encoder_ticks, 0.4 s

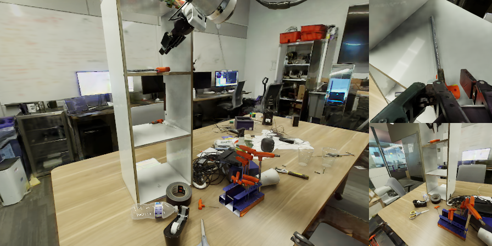R joints -25 9 26 -90 21 144 136, 774 31 699, 72 28 -64, 46 -88 14, 23. Camera 75 429 627, 78 -55 -29, -58 -81 -1
1763,2149,2346,1026,2291,3683,3594,23

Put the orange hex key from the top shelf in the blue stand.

1787,2222,2352,1070,2271,3699,3577,23
